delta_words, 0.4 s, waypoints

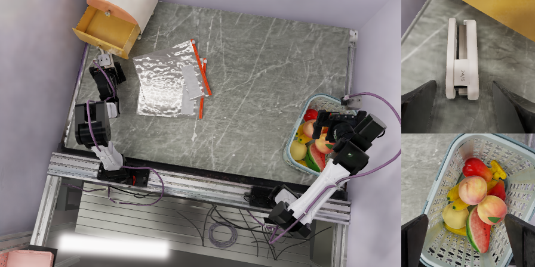R 425 1080 247, 2 71 71, 100 0 -2, 92. L -373 1338 543, -21 35 91, 97 0 23, 68. Camera 1371, 0 98 20, 100 0 0

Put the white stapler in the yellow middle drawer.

R left 86 down 21 away 35 tipnear 4 cw 3 tipleft 15 close 20 L left 3 down 10 away 12 tipaway 0 open 1
